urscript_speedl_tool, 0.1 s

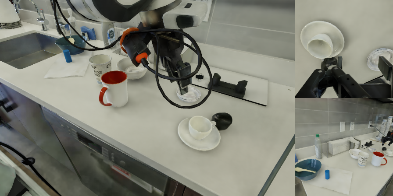R 89 264 381, 31 95 4, -31 6 95, 64. Camera 398, 0 63 77, 100 0 0

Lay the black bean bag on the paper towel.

speedl(in_tool([-0.156, -0.146, 0.085, -0.14, 0.45, -0.15]), a=5)
rq_move(45)
